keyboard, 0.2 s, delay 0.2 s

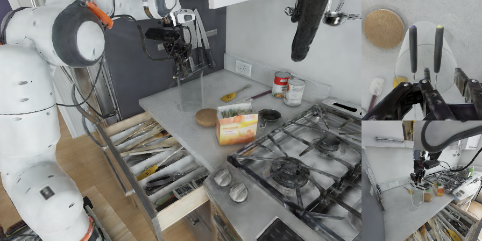R -31 339 937, 12 98 13, -77 1 64, 37. Camera 591, -5 56 83, 100 10 0

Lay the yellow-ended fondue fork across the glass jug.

> a1 r3 s1 z13
